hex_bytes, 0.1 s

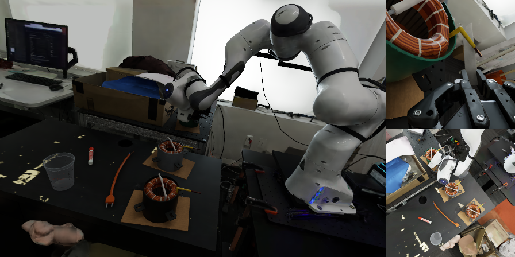R 140 390 977, 61 50 62, 70 -71 -12, 19. Camera 572, 7 44 90, 99 -16 0

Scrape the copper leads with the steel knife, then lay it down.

81E81C7E6800800800FFF
